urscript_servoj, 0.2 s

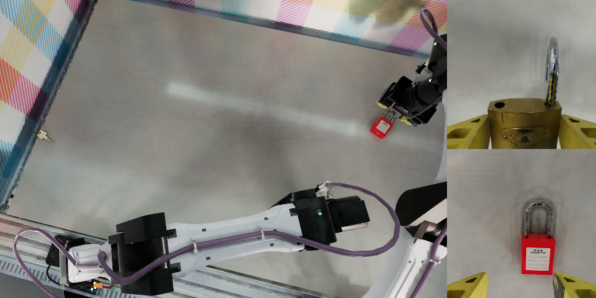R joints -4 148 147 -81 1 21, 522 -339 80, 14 -2 -99, -41 -91 -4, 46. L joints -66 133 119 -68 -1 -25, 195 -135 69, 6 -9 -99, -66 -75 3, 47. Camera 142 16 748, 26 6 -96, 23 -97 1
servoj([-0.0616, 2.5778, 2.5655, -1.4111, 0.0180, 0.3675]) # right
rq_move(128) # right
servoj([-1.1603, 2.3273, 2.0715, -1.1944, -0.0193, -0.4327]) # left
rq_move(125) # left

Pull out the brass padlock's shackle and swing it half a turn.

servoj([-0.0707, 2.6010, 2.6043, -1.4532, 0.0557, 0.3641]) # right
rq_move(129) # right
servoj([-1.1491, 2.3530, 1.9755, -1.1255, -0.0430, -0.4089]) # left
rq_move(248) # left
